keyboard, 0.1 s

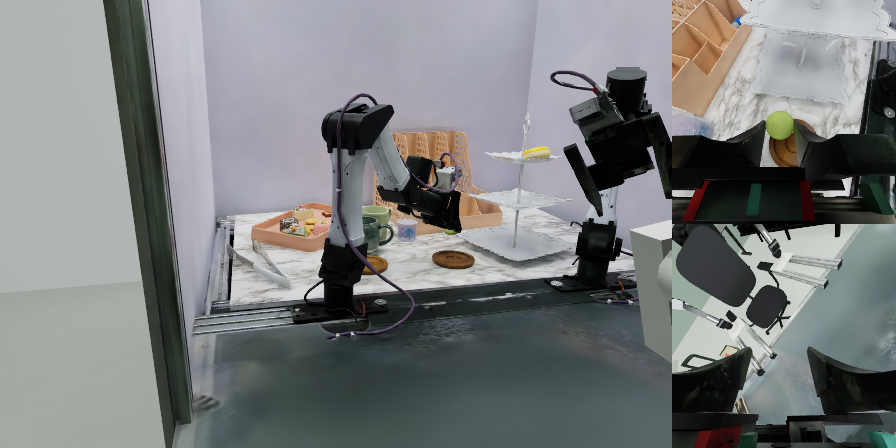R 449 181 699, -40 34 -85, -73 45 52, 88. L 312 389 1207, 78 38 50, 57 -7 -82, 43. Camera 478, 0 30 95, 100 0 0

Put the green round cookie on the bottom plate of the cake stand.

L> d14 f5 w4 e1 x19
